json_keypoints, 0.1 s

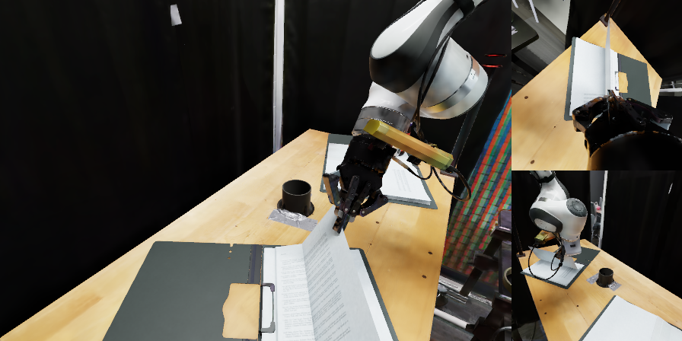R 482 269 138, 0 61 -79, 75 53 41, 1. Camera 358 661 474, 55 -67 -50, -77 -63 -1
{"arm": {"points": [481.8, 196.2, 233.7, 474.4, 263.4, 134.0, 490.4, 274.7, 142.8]}}

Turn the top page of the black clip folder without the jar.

{"arm": {"points": [522.7, 225.7, 265.3, 505.1, 286.9, 163.1, 521.0, 297.8, 168.9]}}
